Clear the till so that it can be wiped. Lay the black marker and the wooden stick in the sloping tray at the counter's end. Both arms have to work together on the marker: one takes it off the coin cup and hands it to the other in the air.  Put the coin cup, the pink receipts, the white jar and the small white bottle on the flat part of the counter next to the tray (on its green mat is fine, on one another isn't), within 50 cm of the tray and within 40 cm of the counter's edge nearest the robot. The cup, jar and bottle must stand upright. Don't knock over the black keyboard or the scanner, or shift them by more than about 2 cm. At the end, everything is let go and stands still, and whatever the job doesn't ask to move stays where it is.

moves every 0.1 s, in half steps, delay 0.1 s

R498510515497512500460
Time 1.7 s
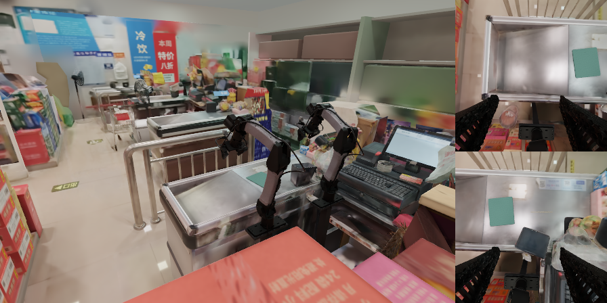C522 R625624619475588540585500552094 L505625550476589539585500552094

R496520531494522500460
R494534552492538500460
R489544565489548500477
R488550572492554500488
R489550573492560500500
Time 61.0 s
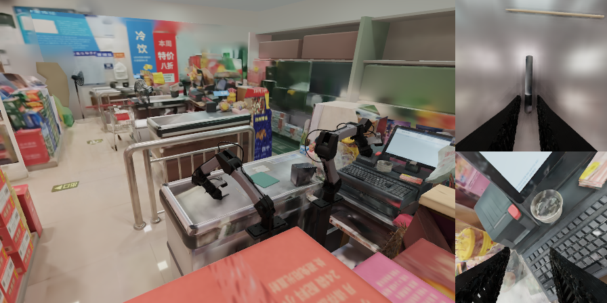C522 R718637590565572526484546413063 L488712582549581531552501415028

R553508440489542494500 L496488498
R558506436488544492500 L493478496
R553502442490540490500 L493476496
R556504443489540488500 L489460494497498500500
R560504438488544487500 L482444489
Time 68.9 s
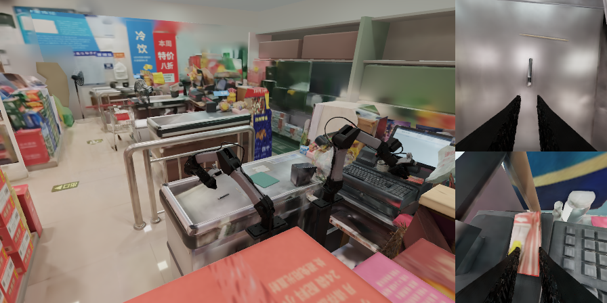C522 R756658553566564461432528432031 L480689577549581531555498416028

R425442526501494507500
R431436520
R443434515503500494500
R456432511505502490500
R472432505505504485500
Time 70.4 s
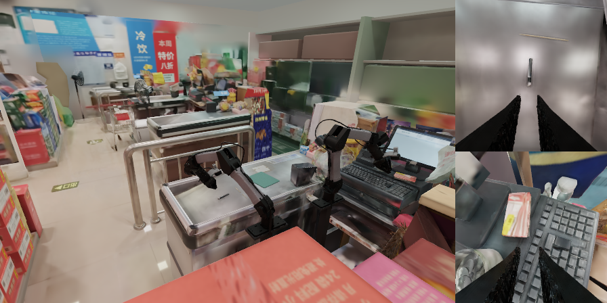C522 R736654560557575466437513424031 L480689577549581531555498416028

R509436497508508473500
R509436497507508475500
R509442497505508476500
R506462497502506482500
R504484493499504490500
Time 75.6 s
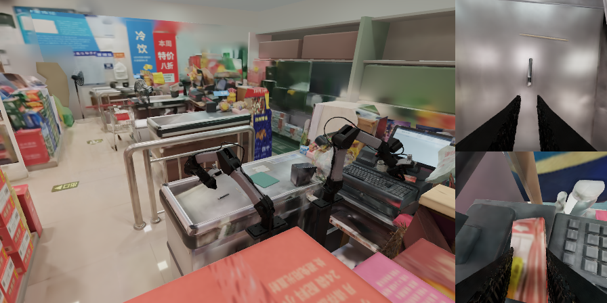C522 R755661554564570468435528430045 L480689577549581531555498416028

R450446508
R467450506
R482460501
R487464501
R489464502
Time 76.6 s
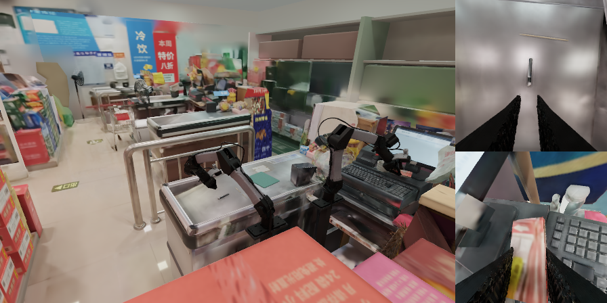C522 R748653556563571469436526428045 L480689577549581531555498416028

R497504497
R499504499
R500504500
hold
hold
R500504500
hold
hold
R500504500
R500504500
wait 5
R481494504500498503490
R463484504498494507490
R439474511497492508490
R422468516495488513490
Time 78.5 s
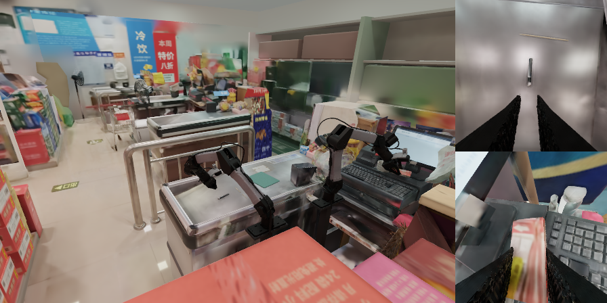C522 R746652556563571469436525427045 L480689577549581531555498416028

R413472527495484515490
R410482532495484518490
R412486535495484518490
R415488541498484518490
R418486544497484517490
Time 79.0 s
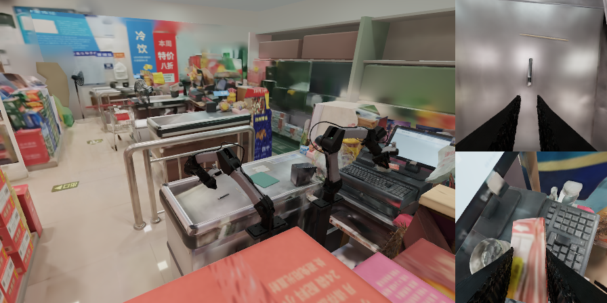C522 R732646564563574476444521420045 L480689577549581531555498416028

R420482547498484515490
R438480533500488511490
R438480530501488510490
R434480534501488510490
R425478548503482509490
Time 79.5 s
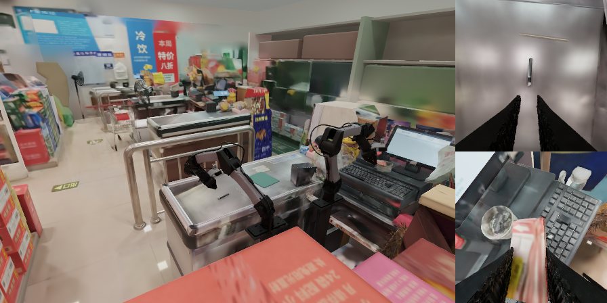C522 R720645573560578483453517414045 L480689577549581531555498416028

R442480532501488507490
R442482526503490509490
R438484527503488509490
R426482544504482510490
R442484529503488509490
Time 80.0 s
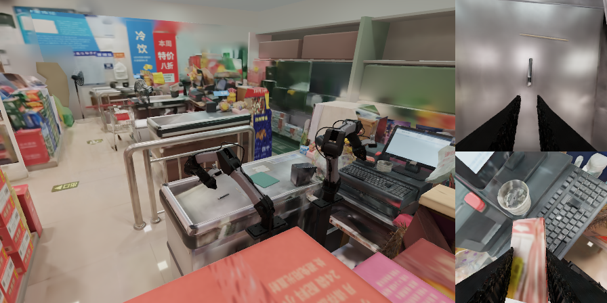C522 R708642585558581494466518408045 L480689577549581531555498416028

R442484526503488509490
R437488529504486510490
R424488541502480511490
R444490525503488509490
R444492522502490511490
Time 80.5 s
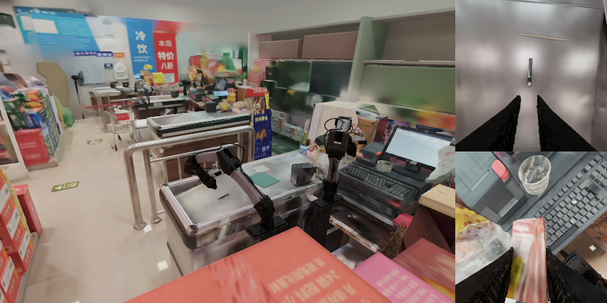C522 R696640595556583506479521404045 L480689577549581531555498416028

R438496527501488513490
R424494541502480514490
R442498529500486511490
R444504528498488513490
R438506533498486513490
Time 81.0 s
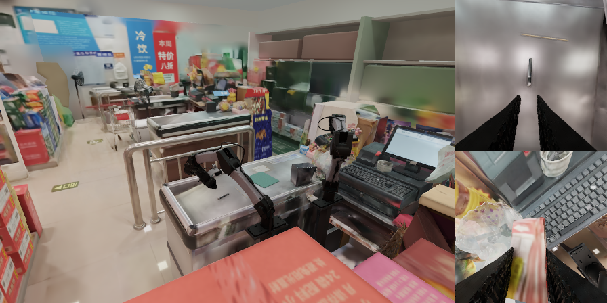C522 R686639603552584516490525404045 L480689577549581531555498416028

R425506545498482513490
R436504535498486513490
R438508533498488510490
R436508535498486510490
R426510544498482510490
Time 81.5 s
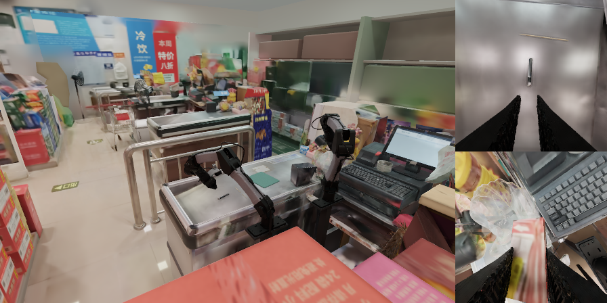C522 R675639611547585524500527404045 L480689577549581531555498416028

R446506533498488507490
R448510538498490507490
R443510545501488507490
R431514558503484506490
R443510550504488504490
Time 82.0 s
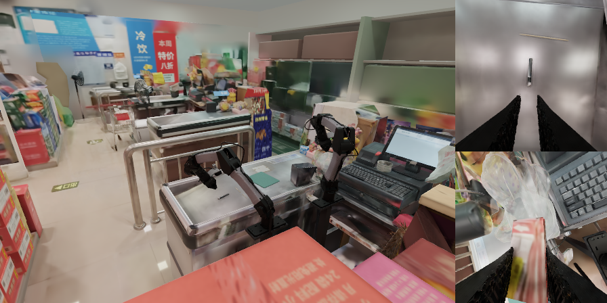C522 R662642619542586529513526404045 L480689577549581531555498416028

R444512555506488503490
R443512559507488502490
R434516567507486502490
R432522571507486499490
R437524573509488497490
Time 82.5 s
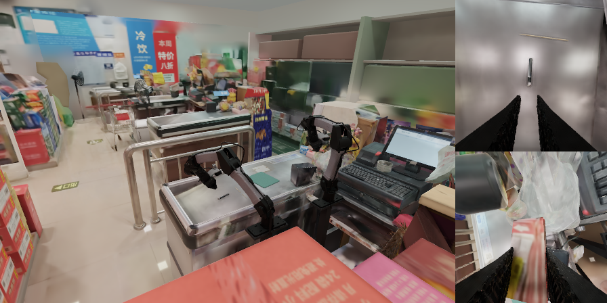C522 R649646628537586535523528407045 L480689577549581531555498416028

R437524573510488496490
R453516561510492496490
R454518562512492495490
R454522565510492493490
R445532570512488492490
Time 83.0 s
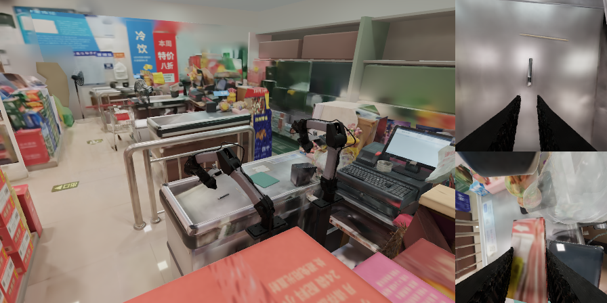C522 R639652637535585540531530410045 L480689577549581531555498416028

R457526559509492492490
R460530557509492492490
R462534560509492489490
R454546568509488489490
R464534555507490490490
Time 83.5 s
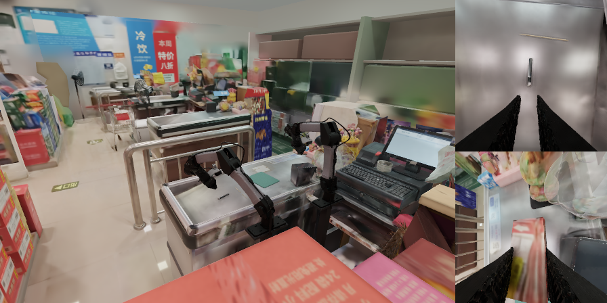C522 R629660648535581546538533413045 L480689577549581531555498416028

R466538554508490488490
R467544553509490486490
R460560557506488483490
R469552546503488486490
R473558541503490483490
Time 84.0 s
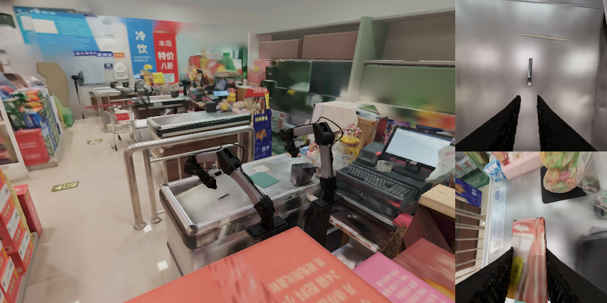C522 R623668655536578551543534417045 L480689577549581531555498416028

R477562540505490482490
R476580542504490480490
R483568529501492483490
R491572522501492483490
R495566518501494483490
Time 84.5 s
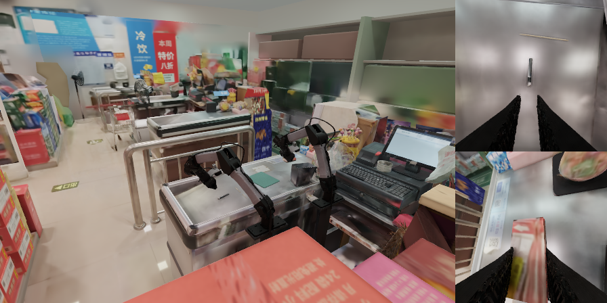C522 R617680662538574555550533420045 L480689577549581531555498416028

R494572517499494482490
R495574513498494483490
R498562507498494483490
R503550506498494486490
R504544504498496489490
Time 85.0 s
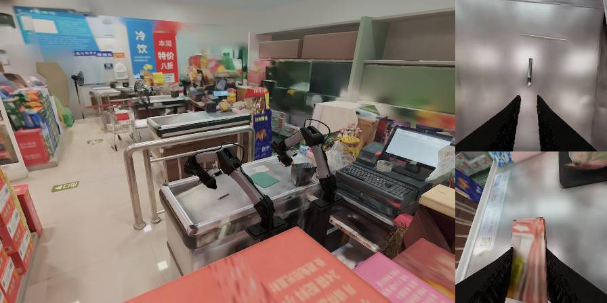C522 R615690665541571557553532422045 L480689577549581531555498416028

R504544502498496489490
R506546497495498488490
R507546496495498488490
R506542495493498490490
R507540496493498490490
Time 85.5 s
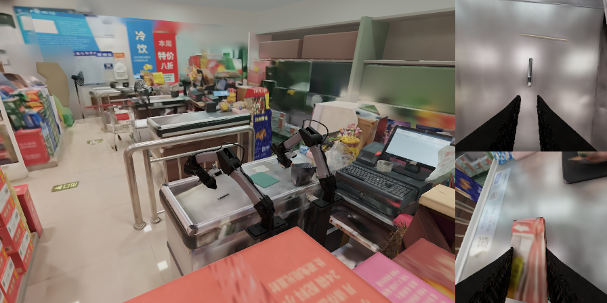C522 R615693666541570558554533423045 L480689577549581531555498416028

R507538496493498490490
R507536493493498490490
R507534493493498490490
R509530492493498490490
R509530492493498490490
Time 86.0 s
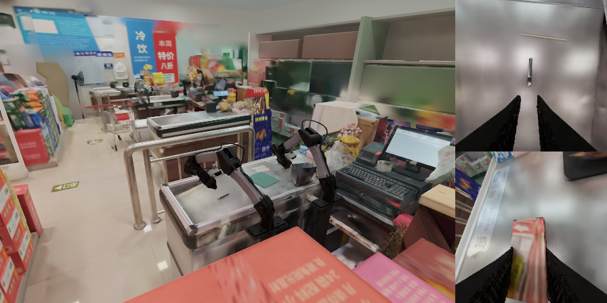C522 R614695666541570559554533423045 L480689577549581531555498416028

R509530492493498490490
R509530492492498488490
R507524493493498490522
R506514495496498493522
R503502497499498496516
